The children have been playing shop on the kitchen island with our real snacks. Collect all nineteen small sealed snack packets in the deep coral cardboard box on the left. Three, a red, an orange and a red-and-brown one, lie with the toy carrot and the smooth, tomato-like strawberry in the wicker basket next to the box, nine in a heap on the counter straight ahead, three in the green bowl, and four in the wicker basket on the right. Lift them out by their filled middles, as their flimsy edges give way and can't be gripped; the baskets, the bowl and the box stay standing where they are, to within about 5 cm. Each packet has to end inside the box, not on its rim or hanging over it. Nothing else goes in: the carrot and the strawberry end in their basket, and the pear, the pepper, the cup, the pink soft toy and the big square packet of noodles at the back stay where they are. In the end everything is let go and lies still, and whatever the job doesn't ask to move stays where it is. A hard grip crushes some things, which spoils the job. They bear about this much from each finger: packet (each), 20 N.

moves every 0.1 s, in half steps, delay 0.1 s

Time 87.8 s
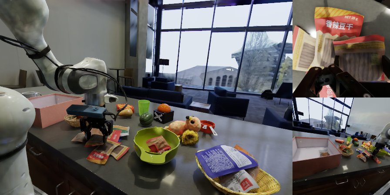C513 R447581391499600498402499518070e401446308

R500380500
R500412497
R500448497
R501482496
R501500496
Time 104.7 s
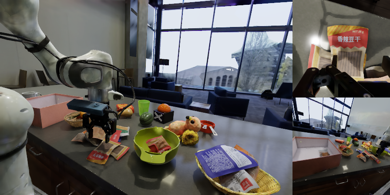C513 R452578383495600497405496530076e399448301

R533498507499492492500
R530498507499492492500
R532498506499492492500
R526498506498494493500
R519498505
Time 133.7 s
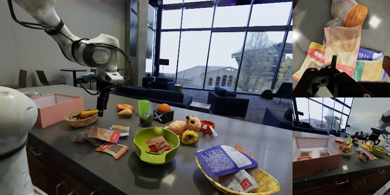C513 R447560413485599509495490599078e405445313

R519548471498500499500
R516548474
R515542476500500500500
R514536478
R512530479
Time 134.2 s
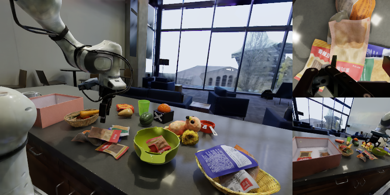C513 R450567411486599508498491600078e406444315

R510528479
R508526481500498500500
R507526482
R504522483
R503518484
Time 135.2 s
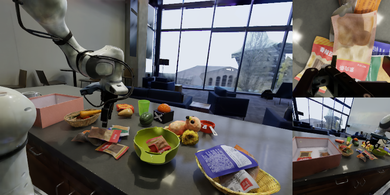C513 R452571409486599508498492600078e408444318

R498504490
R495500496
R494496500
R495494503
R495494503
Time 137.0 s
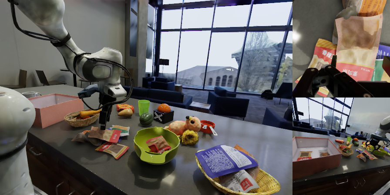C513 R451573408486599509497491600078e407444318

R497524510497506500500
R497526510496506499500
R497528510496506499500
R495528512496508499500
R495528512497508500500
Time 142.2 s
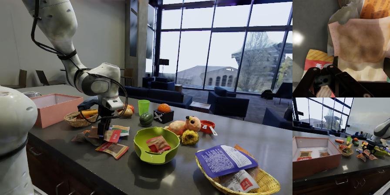C513 R448588410486599506502494600067e413444332

hold
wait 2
R501500498500500500505
R501500498500500500505
hold
hold
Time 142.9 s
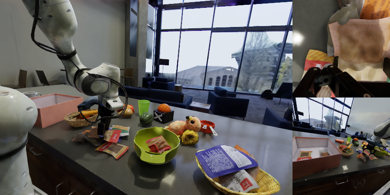C513 R448588410486599506502494600073e413444332

R501500498500500500494
R501500498500500500494
R501500498500500500495
hold
hold
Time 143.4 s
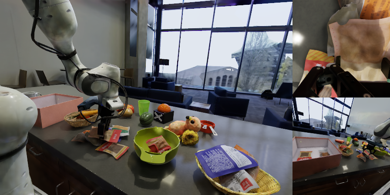C513 R448588410486599506502494600067e413444332

hold
R501500498500500500505
R501500498500500500505
R500500500500500500505
hold
R500500500500500500494
R500500500500500500494
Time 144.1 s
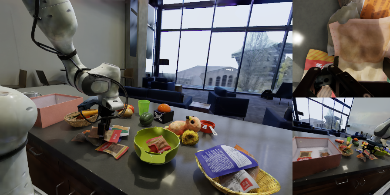C513 R448588410486599506502494600071e413444332

R500500500500500500495
hold
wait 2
R500480500
R500462500
R500430500
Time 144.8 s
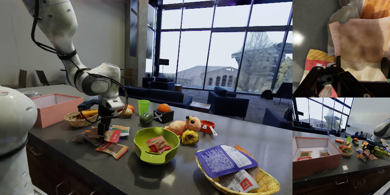C513 R448587410486599506501495600066e412444330

R499404502
R499384502
R498372499
R498404499
R498440496
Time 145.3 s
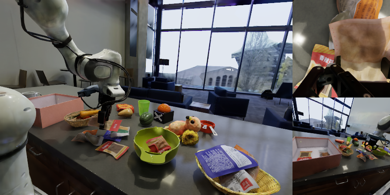C513 R449570410485599505501495600066e407444320

R498474496
R498492496
hold
hold
R477488512501494498500
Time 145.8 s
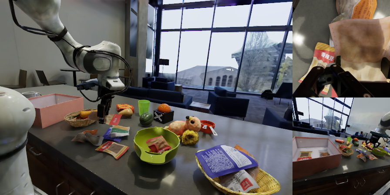C513 R448566410486599506502494600066e405444315

R457478527503488497500
R437466541503482497500
R424456551504478495500
R420452555503476497500
R420450555504476498500
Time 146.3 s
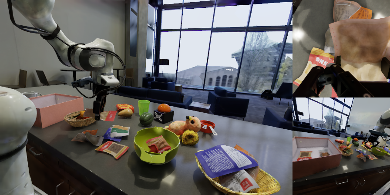C513 R439562415488599505491494599066e403444314

R420452555504476498500
R418452557504476498500
R437464544503482500500
R435468547502482501500
R430472549502480501500
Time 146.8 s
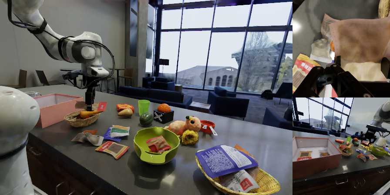C513 R427556423491599505477493597066e402445314

R420470558502478501500
R432478550502482501500
R429484553502482501500
R427490556500480503500
R416492563499476502500
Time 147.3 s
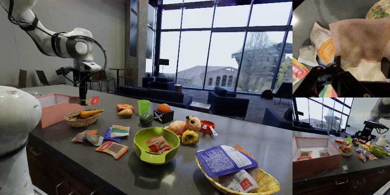C513 R415551430493600505466493594066e402444316

R431494554499480502500
R430498556499480502500
R427500559499480502500
R419500565500476500500
R432500556500480500500
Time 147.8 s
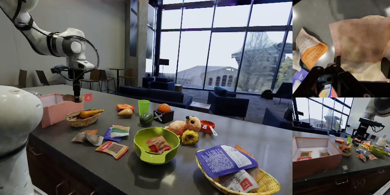C513 R403551438493600504454493588066e403444323

R430502559500480500500
R427502562500480500500
R418502567500476500500
R431502557500482500500
R427504559499480502500
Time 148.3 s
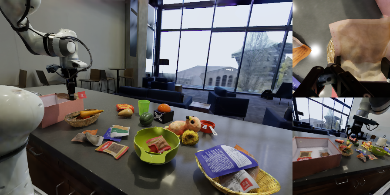C513 R390550446495600504443494582066e404444331

R425504562499480502500
R415504567498476499500
R430504556497480500500
R424504556497480500500
R423504558497480500500
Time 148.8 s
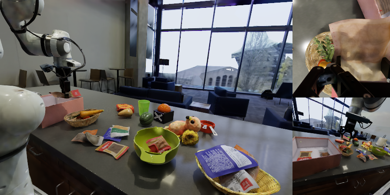C513 R379550454496600503433495574066e404445341

R415504564497478500500
R428504555497482500500
R424506556497480500500
R421508559497478500500
R412506565497476500500
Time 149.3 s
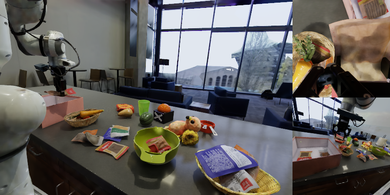C513 R367550462497600503424496565066e404448351

R425508555496482502500
R422508555496480502500
R420508558497480500500
R409508565497476500500
R424510554497480500500
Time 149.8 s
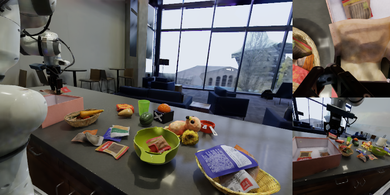C513 R355549470498600503417497556066e402453362

R422520555497478500500
R420530558496476499500
R412536562496472499500
R426532550494478500500
R436554545496476502500
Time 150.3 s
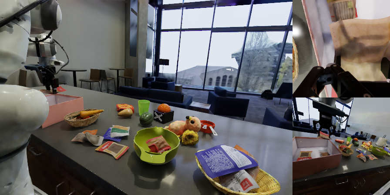C513 R343552478500600502411499546066e399460373

R448574540496474502500
R451590537496470499500
R459574531497476500500
R463582526499484502500
R471582522500488503500
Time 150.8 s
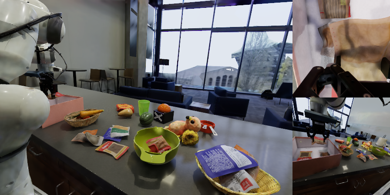C513 R337564482501600499407501537066e396468382

R475584521503490503500
R479580519503492503500
R480560515503492503500
R483552511502492501500
R483544511503492500500
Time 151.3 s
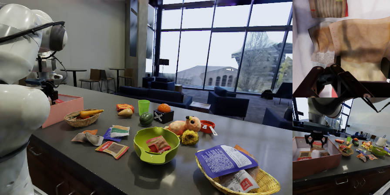C513 R336575483500600498407501536066e395472386

R483542511504494501500
R483540511504494501500
R483540511504494501500
R484538510504494501500
R485538508503494500500
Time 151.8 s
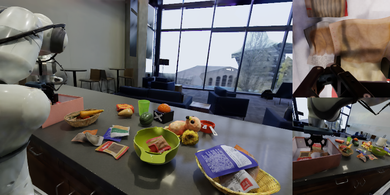C513 R335579484500600499406501535066e395474388

R485538508503494500500
R485534508503494500500
R485528508504496501500
R485522508504496501500
R485518508
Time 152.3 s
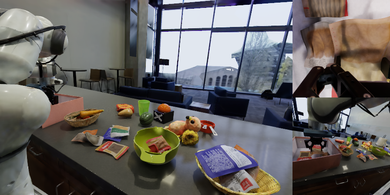C513 R335582484500600499406501535066e394476389

R486518507
R486518507
R488516505
R492512504
R496506502
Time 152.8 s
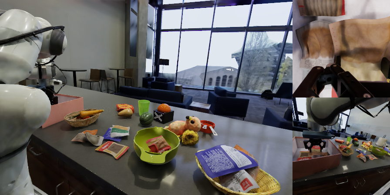C513 R334584484501600500406501534066e393476389

hold
R502496501
R502496501
R500496500
hold
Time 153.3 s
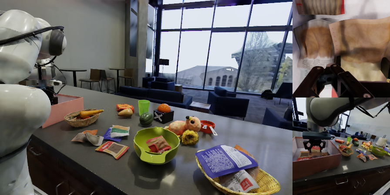C513 R334584485501600501406500533066e393477389

hold
hold
hold
hold
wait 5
R500498497497500500516
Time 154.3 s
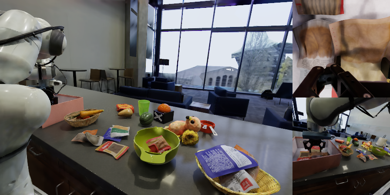C513 R334584485500600501406500533066e393477389

R500498497497500500516
R500488497500500500514
R498480499500500500505
R501456496
R505432494
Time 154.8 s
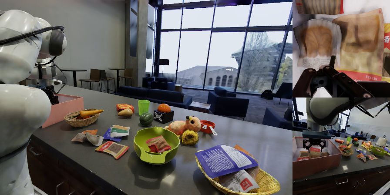C513 R333583485500600500406500533082e393475388

R513396487
R520372483
R544366464500512500495
R565370447498524499494
R582410433500530497495
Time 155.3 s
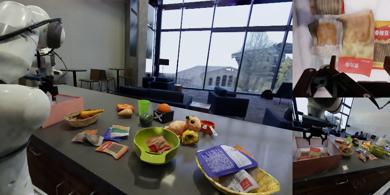C513 R336561484498600500407499536076e395468382

R592448421501534496500
R595480415501534496500
R572498430501526496500
R572506435503526497500
R575508435505528497500
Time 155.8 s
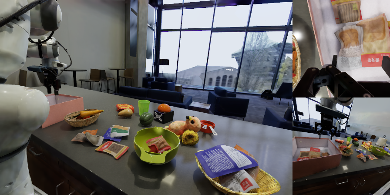C513 R350554474499600497413500550076e400457370

R585508433505532497500
R570504444507528498500
R573502441507528498500
R575502438507530498500
R583502432507532498500
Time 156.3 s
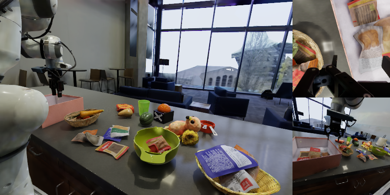C513 R362555465499600497421501561076e403452360

R569502443507526498500
R570502441507526498500
R573502438507528498500
R582504433507532498500
R568502444507526498500
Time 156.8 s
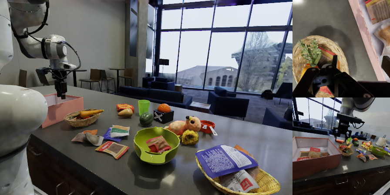C513 R374555456499600497430501572076e404447350

R569500443507528498500
R571500440507530498500
R580502436507532498500
R565502447508526496500
R568502444508526496500
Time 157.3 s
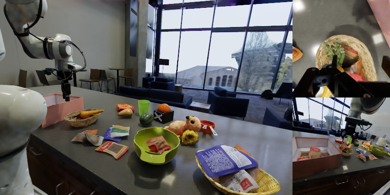C513 R386555447499600497441502581076e405445339

R569502443508528496500
R578504438507532498500
R564502449507526498500
R566502446507528498500
R569502443507528498500
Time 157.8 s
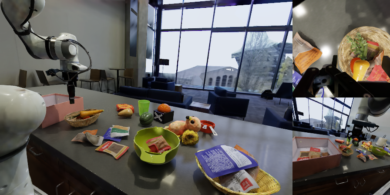C513 R398555439499600497452502588076e405444330

R578504438507532498500
R564502449507526498500
R565502447508526496500
R566502446507528495500
R576504441507532495500
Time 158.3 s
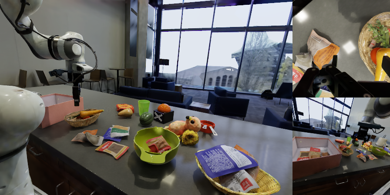C513 R410555430499600497465502594076e405444321

R562504451505526497500
R565504447505526497500
R568502444505528497500
R578504438507532495500
R564502449507526495500
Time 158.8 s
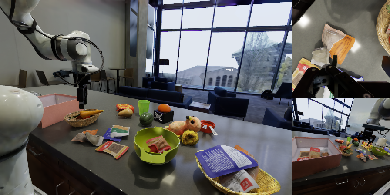C513 R422556422498600498479502598076e403445314

R566502446505526494500
R569502443505526494500
R580504436502530494500
R568504444502524494500
R570504441501526493500
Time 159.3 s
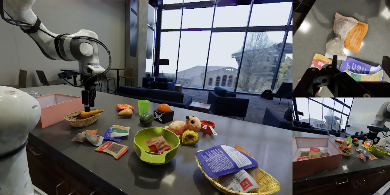C513 R433556413496600500494500600076e401446308

R573504438501526490500
R583504432499528492500
R567502442499524492500
R569510440499524492500
R570518438499526492500
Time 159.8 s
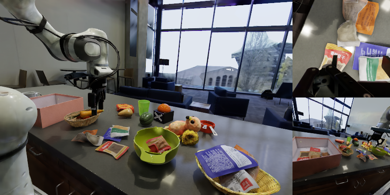C513 R445556405497600500507500600076e399447305

R578526432499528492500
R563524446499524492500
R557540454499524492500
R553556461501526490500
R553570461501526490500
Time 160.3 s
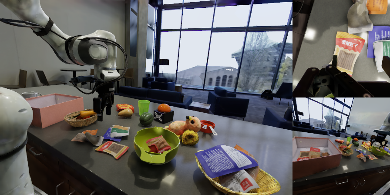C513 R455561397496600500521501598076e398447305

R547564466499522492500
R537562474498518493500
R531556482498514493500
R524552487498512493500
R522548487498510493500
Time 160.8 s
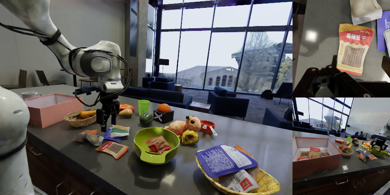C513 R460570393497600500530501595076e400446310

R520542488499510492500
R519536490499508492500
R517532489499508492500
R517528489499506492500
R516528487498506493500
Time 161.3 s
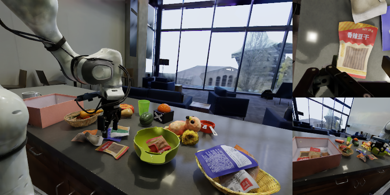C513 R461576392497600500533501594076e403445314

R515526489498506493500
R513520490500506494500
R512516492501504493500
R512510492501504493500
R511508493501504493500
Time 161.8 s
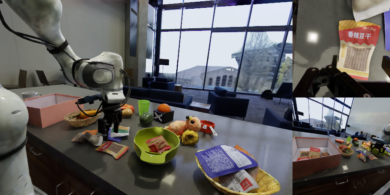C513 R462578392497600500534501594076e404444316

R509508492501504493500
R509508492501504493500
R508506491500502494500
R505504494
R503500497
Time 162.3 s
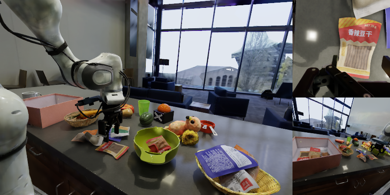C513 R463579391499600500535500594076e404444316

hold
hold
hold
R499504502500502500500
R499510504
R498514506500506500500
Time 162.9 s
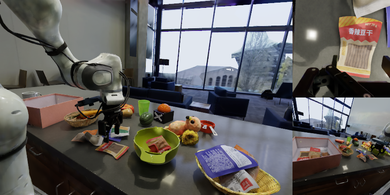C513 R463579391500600500536500593076e404444316

R496520507
R495522509499506502500
R494522510
R494522510499504502500
R494524510
